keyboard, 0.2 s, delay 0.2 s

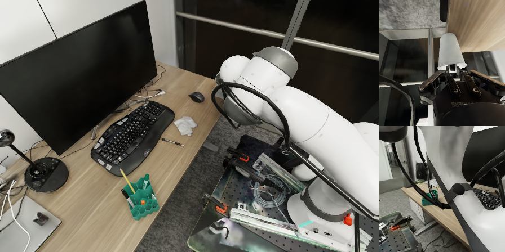R 264 721 970, 34 60 73, -88 -7 46, 28. Camera 837, 0 76 65, 100 0 0

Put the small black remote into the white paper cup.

> z15
